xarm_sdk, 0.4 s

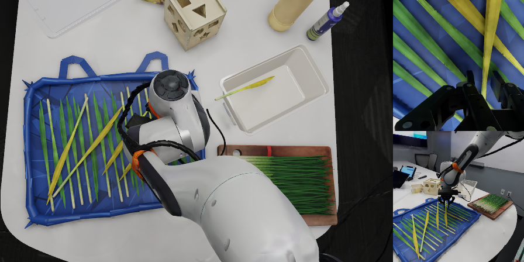R 607 171 26, -1 0 -100, 60 80 -1, 27. Camera 435 198 853, 17 -15 -97, -1 -99 15
arm.set_servo_cartesian([607.4, 170.6, 25.5, -179.5, -0.5, 143.3])
arm.set_gripper_position(258)

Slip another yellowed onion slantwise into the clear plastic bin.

arm.set_servo_cartesian([611.6, 172.3, 20.0, -179.7, -0.2, 143.5])
arm.set_gripper_position(226)
